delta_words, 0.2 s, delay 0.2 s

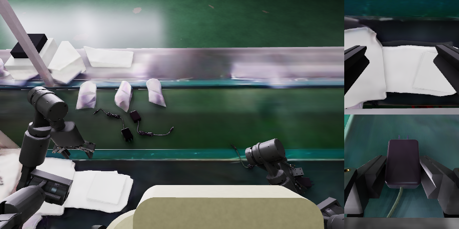R 501 869 332, 74 67 0, -1 1 -100, 38. L -379 789 412, 0 100 -3, 100 0 2, 78. Camera 895, -1 79 62, 100 2 0

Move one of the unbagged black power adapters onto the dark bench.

R down 2 near 2 tipaway 0 close 38 L right 0 tipaway 0
